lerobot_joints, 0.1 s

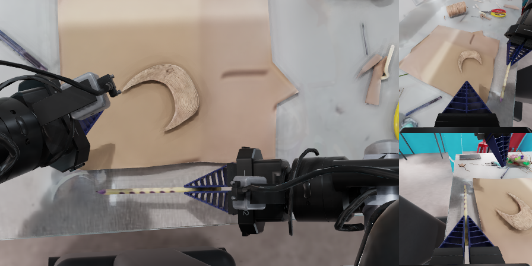R joints -34 -64 78 -130 -52 18 -112, 156 11 49, 1 84 -54, 100 0 1, 8. L joints 11 35 8 -135 72 77 136, 267 148 104, 31 -68 -67, -91 -42 0, 0. Camera 154 196 864, 10 -24 -97, -3 -97 24
{"right_j1.pos": -33.8, "right_j2.pos": -64.4, "right_j3.pos": 77.8, "right_j4.pos": -130.1, "right_j5.pos": -52.1, "right_j6.pos": 18.1, "right_j7.pos": -111.6, "right_grip.pos": 8, "left_j1.pos": 11.5, "left_j2.pos": 35.2, "left_j3.pos": 8.2, "left_j4.pos": -134.9, "left_j5.pos": 72.4, "left_j6.pos": 77.0, "left_j7.pos": 135.6, "left_grip.pos": 0}

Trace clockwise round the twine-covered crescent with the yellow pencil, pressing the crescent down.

{"right_j1.pos": -42.7, "right_j2.pos": -65.5, "right_j3.pos": 74.9, "right_j4.pos": -134.1, "right_j5.pos": -58.1, "right_j6.pos": 27.2, "right_j7.pos": -109.1, "right_grip.pos": 0, "left_j1.pos": 11.5, "left_j2.pos": 35.2, "left_j3.pos": 8.2, "left_j4.pos": -134.9, "left_j5.pos": 72.4, "left_j6.pos": 77.0, "left_j7.pos": 135.6, "left_grip.pos": 0}
